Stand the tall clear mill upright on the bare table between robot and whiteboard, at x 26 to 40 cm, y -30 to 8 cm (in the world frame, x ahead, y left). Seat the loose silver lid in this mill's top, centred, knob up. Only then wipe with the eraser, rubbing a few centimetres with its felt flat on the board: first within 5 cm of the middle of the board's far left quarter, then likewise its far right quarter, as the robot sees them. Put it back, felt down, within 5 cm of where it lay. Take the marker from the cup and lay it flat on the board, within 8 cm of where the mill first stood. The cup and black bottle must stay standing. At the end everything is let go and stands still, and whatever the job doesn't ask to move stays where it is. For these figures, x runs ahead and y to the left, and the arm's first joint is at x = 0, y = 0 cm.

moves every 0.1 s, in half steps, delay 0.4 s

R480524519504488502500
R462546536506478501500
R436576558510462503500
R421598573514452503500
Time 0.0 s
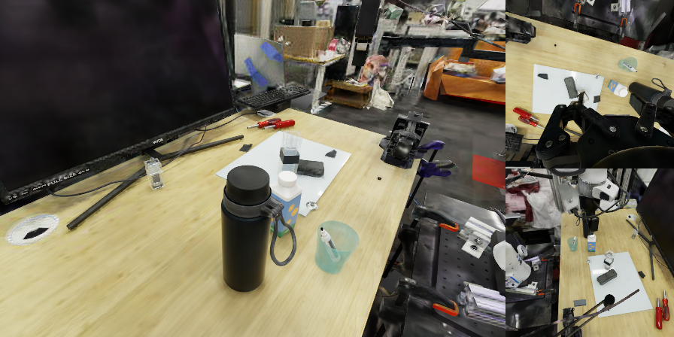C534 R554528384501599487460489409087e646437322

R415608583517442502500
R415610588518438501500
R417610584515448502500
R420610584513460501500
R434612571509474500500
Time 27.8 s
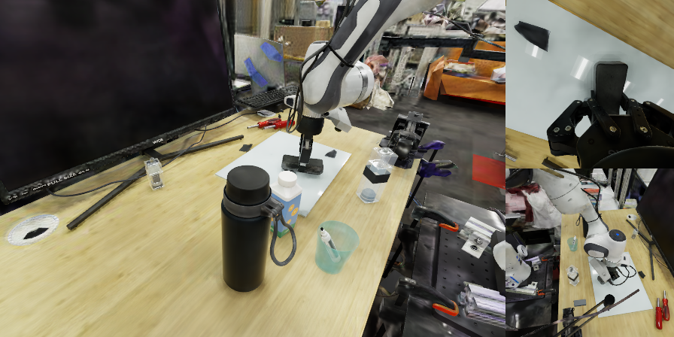C534 R540605417499600499483499401048e594459356

R351540498507502492490
R394560510507502492490
R433572518507502492490
R466574520507502492490
R483566523506502494490
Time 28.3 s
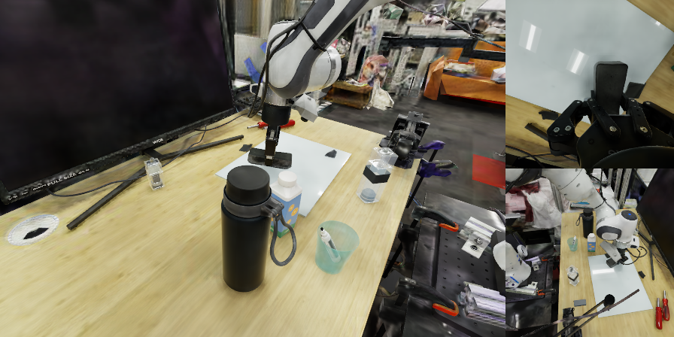C534 R511599409497600498484497401048e588463352

R487546520506502494490
R485530519506502497490
R486520517506504497490
R489518517505504498490
R490518515506502497490
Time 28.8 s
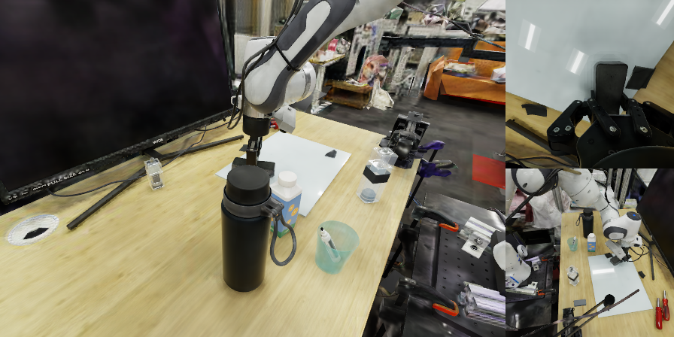C534 R505608409499600498484497401048e581471354

R490518515506502497490
R491518513505502498490
R492514510
R494510506
R497504505
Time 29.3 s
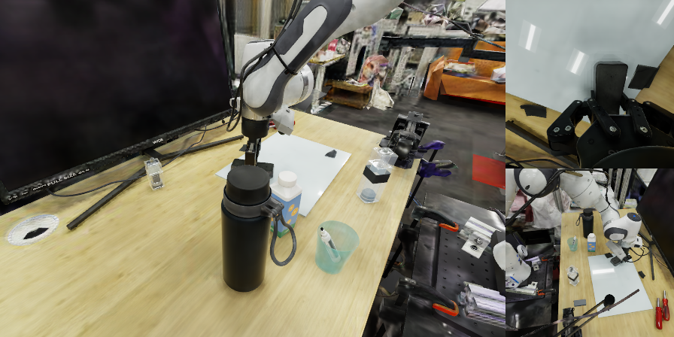C534 R504609410499600499483499401048e580472354

R499504502
R502504501
R502504501
R502504501
R503504499
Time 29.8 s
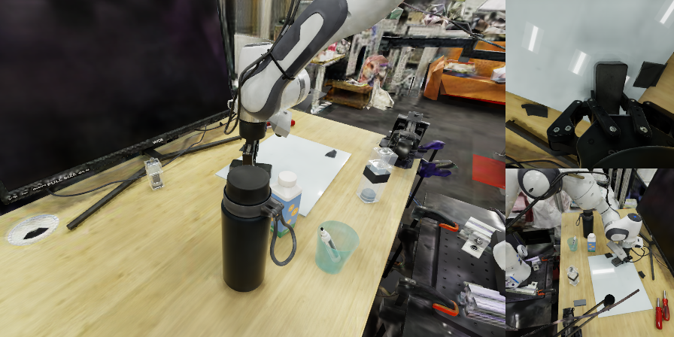C534 R503610411500600500482500402048e579474355

R503504499
R503504499
R503504499
R504504497
R515504515
R525504530
R540504552
R554504571
R559504571
R554504564
R526504523
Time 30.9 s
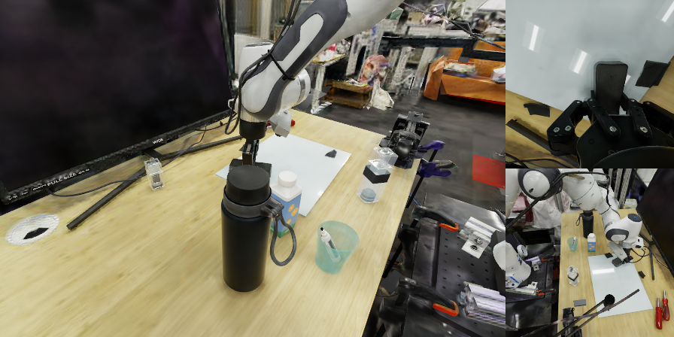C534 R503610414499600501481501402048e579474356

R499504486
R473504449
R456504423
R452504414
R455504416
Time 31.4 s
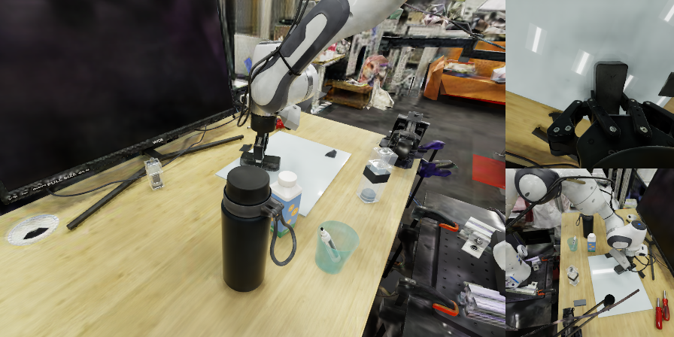C534 R510610424499600501480501402048e581474359

R482504454
R509504491
R536504529
R553504557
R560504565
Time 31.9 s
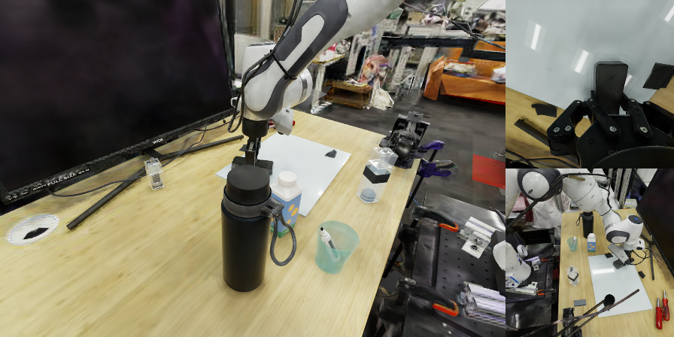C534 R503610414499600502483502402048e579474357

R560504565
R563488571
R565474577495496497490
R575474592495496497490
R583476605495496497490
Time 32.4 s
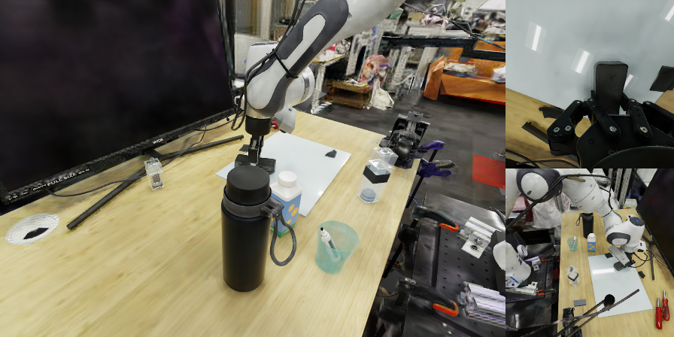C534 R508610422499600502481502402048e581474359

R571482594495496497490
R555490578495496497490
R537500557495496497490
R527508547494494499490
R529504548494494499490
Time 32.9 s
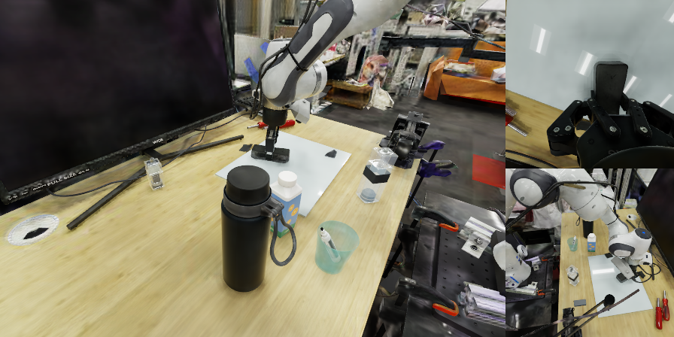C534 R523609440499600503480502402048e585475366

R536504554494496499490
R550504571494496499490
R561504584492498498490
R559504578492496498490
R553506570492496498490
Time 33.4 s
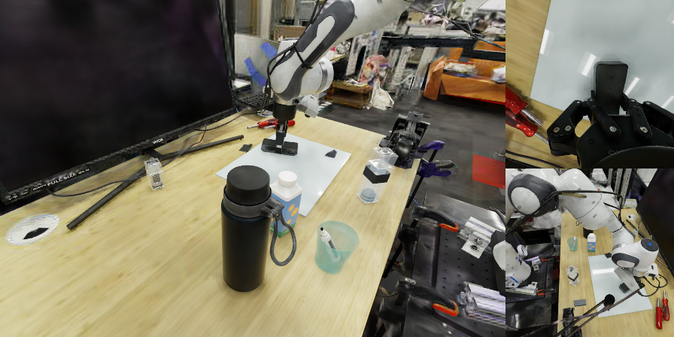C534 R529610451499600503481503402048e588477372

R520506527494496499490
R492504486494496499490
R465504447494496499490
R448504421494496499490
R444504412494498499490
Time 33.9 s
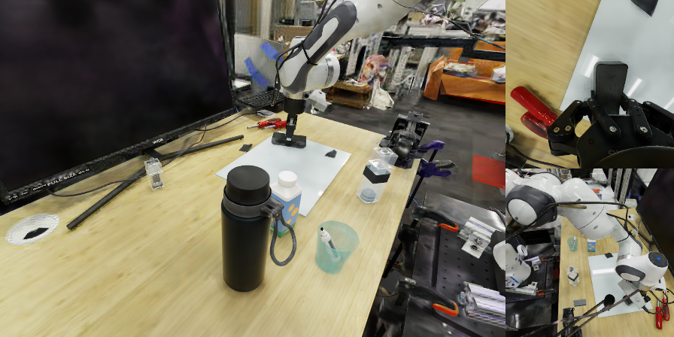C534 R539610465500600503481503402048e591480377

R448504407494498499490
R480504441494500499490
R512504475494500499490
R539504512494502499490
R558504536494502499490
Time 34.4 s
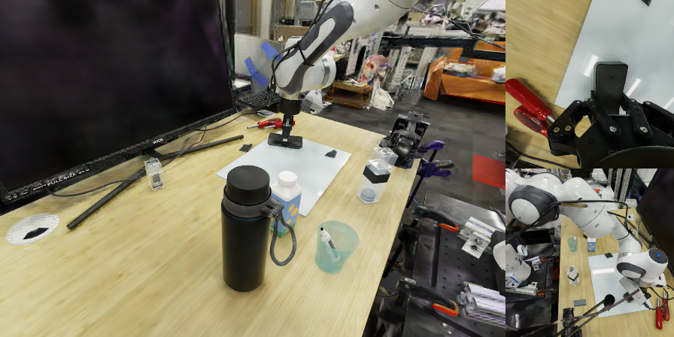C534 R532610459499600503483503402048e590481376

R564504549494500499490
R561504552494498499490
R540504536492498498490
R519504515492496498490
R504504500492496498490
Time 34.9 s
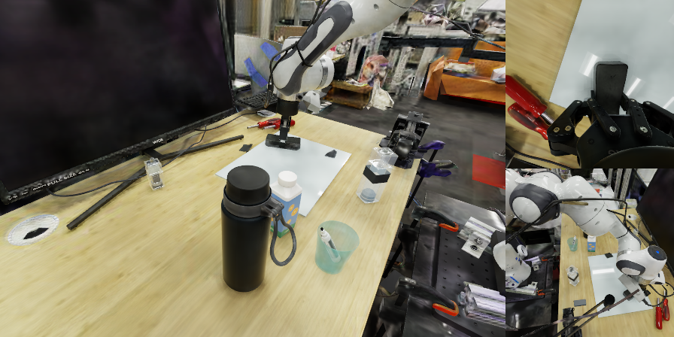C534 R535610461499600503481503402048e590480376

R500504496494496499490
R500504496494496499490
R500504496494496499490
R500504496494496499490
R500504496494496499490
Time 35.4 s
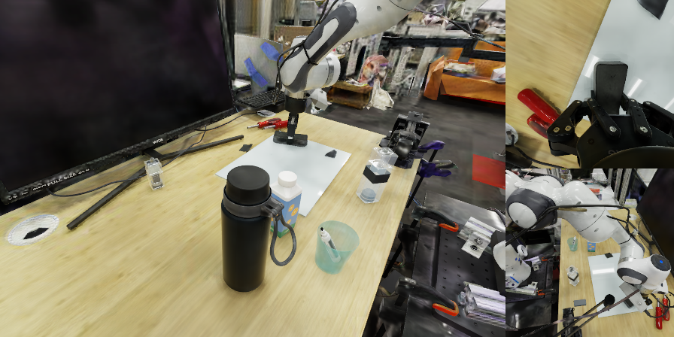C534 R540610466500600503481503402048e592481378

R500504496494496499490
R500504496494496499490
R500504496494496499490
R500504496494496499490
R500504496494496499490
R502476471494496499490
R505448450494496499490
R510446398494496499490
R516444351494496499490
R522446316
R527448298
R532450296
R539450300
R539466339
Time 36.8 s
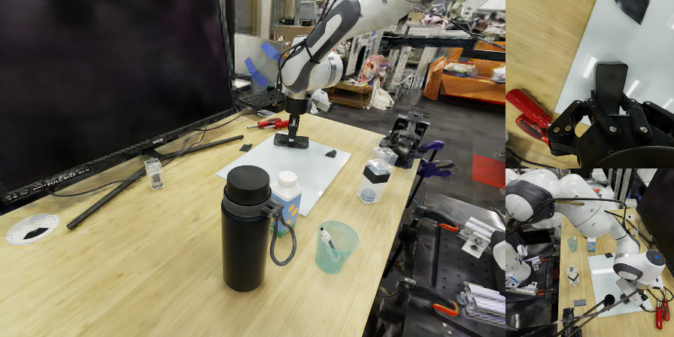C534 R539609454500600501483501402048e592474373

R536480373
R529492422
R522498455
R515500476
R509502484
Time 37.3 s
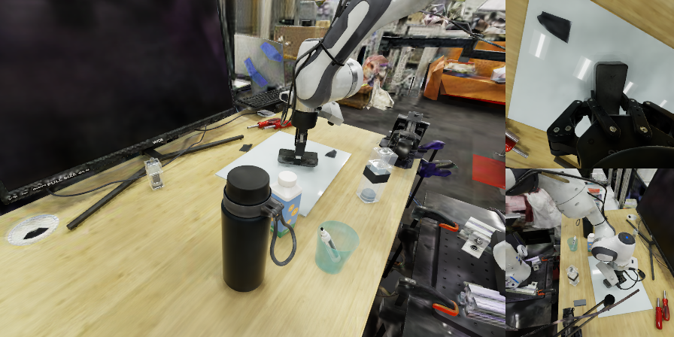C534 R542608424501600501483501401048e594462361

R506500485
R506498485
R506498485
R506498485
R506498485
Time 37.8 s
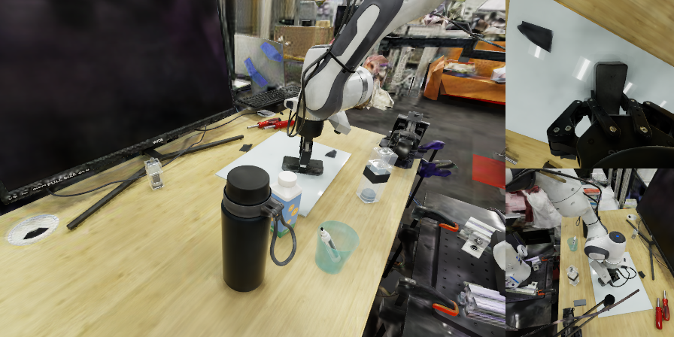C534 R544610420501600502483502401048e594460359

R506498485
R506498485
R506498485
R506498485
R506498485
R506498485
R506498485
R506498485
R506498485497502501531
R506496485497502501531
R506496485497502501531
R504492489497502501523
R500448484499502502514
R496408477499502502505
R496384432499494506493
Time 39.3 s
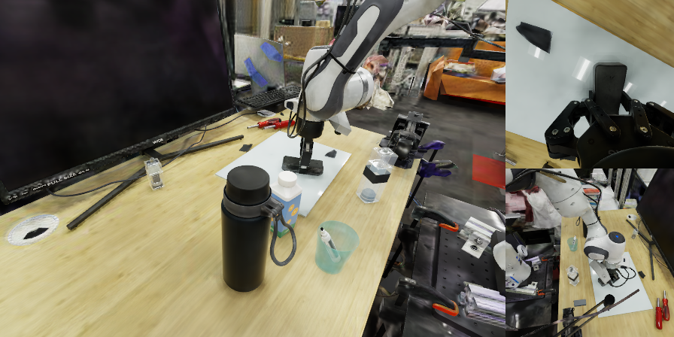C534 R545611419501600501483501401065e595460359

R499372385496486507493
R506384344496482507487
R511400319496480507494
R517414313498480508489
R517420315500480509494
